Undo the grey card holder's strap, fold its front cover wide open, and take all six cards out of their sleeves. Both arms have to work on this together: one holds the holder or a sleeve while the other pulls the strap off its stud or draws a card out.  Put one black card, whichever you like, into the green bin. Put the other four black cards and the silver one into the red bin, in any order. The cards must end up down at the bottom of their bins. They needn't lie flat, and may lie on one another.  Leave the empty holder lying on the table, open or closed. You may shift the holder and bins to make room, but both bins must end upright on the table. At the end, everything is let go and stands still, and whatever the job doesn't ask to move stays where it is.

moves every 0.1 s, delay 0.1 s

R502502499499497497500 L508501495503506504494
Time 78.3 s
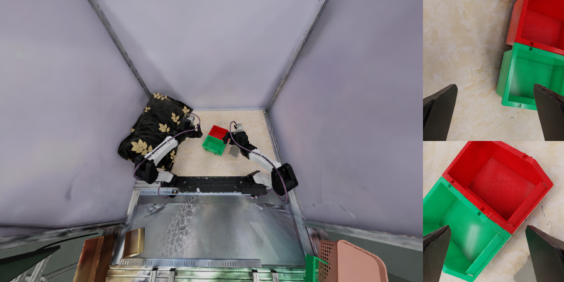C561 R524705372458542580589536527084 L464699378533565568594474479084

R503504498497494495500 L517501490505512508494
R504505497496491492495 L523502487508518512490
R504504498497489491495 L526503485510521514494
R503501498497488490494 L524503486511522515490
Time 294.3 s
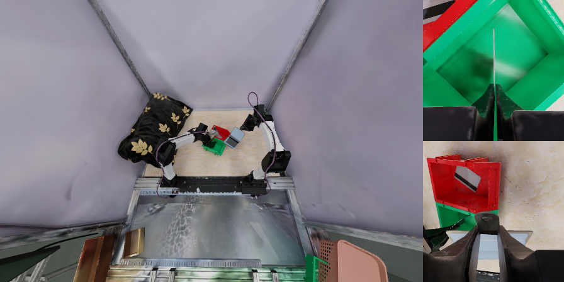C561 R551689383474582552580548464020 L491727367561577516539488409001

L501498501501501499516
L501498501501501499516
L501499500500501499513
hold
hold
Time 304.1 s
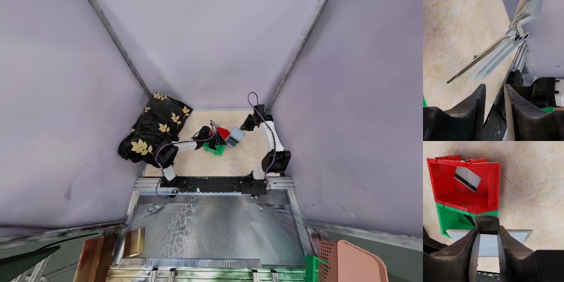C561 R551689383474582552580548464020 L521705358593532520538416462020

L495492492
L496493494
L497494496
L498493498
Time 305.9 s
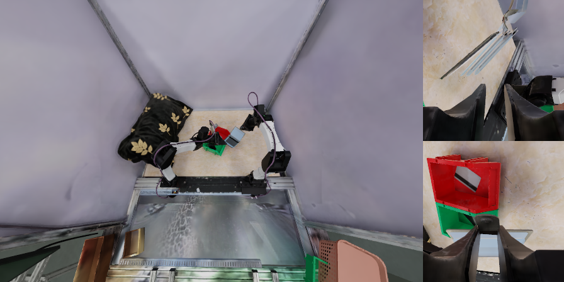C561 R551689383474582552580548464020 L520702357593530521536416459020

L499504499
L500503499
L500502499
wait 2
L499504501
L498506502
L498507503
L498508505
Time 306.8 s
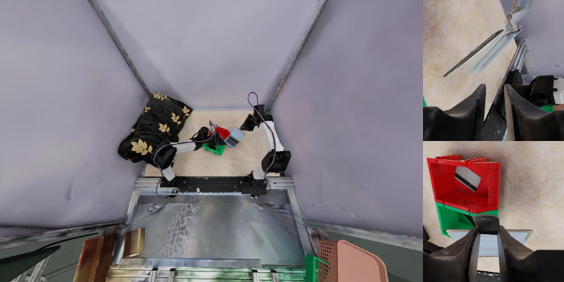C561 R551689383474582552580548464020 L519703357593530521537416460020

L499508507
L500507507
L502506507
L503507505
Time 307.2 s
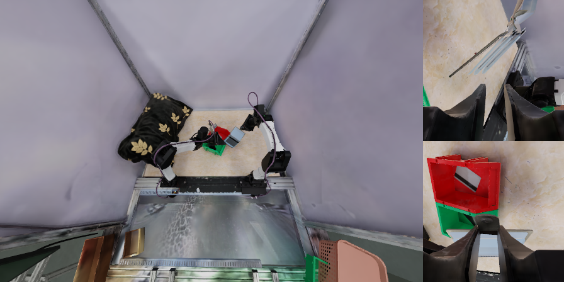C561 R551689383474582552580548464020 L519703358593530522537416460020

L503505505
L503504504
L503503504
L503502504
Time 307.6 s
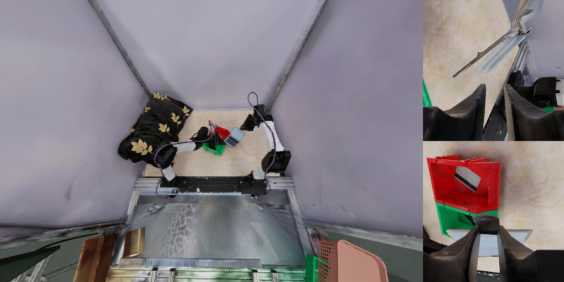C561 R551689383474582552580548464020 L519704358593531522537416461020

L503502504
L503501504
L503498503
L503495502
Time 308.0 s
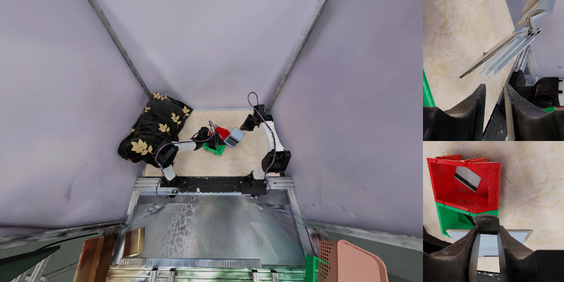C561 R551689383474582552580548464020 L519706359592532521538416462020

L502495501
L501497501
hold
hold
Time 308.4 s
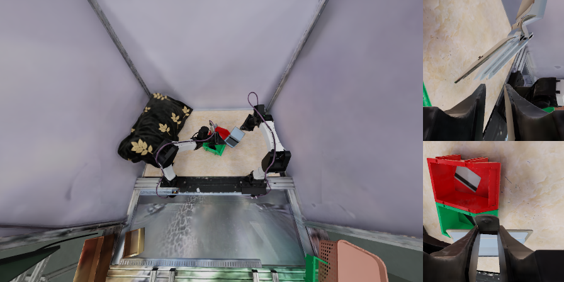C561 R551689383474582552580548464020 L520705359593530521536416460020

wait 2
L500502501
L500502503
L501502504
L502501505
L502501504
L503500504
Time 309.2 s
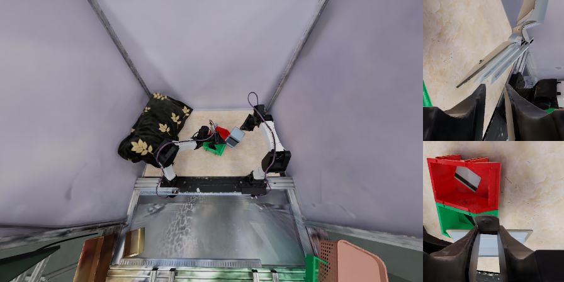C561 R551689383474582552580548464020 L520705360593530521536416460020

L503499505
L503498506
L504497507
L504497507
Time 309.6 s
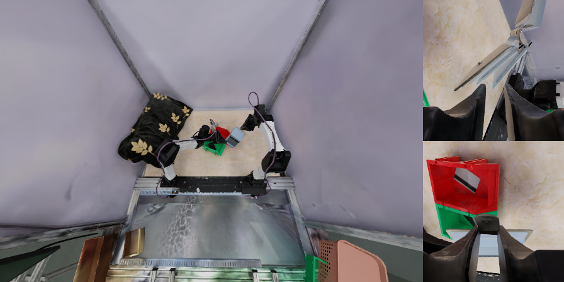C561 R552689383475582552580548463020 L522703362594528520535416459020

L501502504
L499506502498499503500
L498507501498499503500
L498507501498499503500
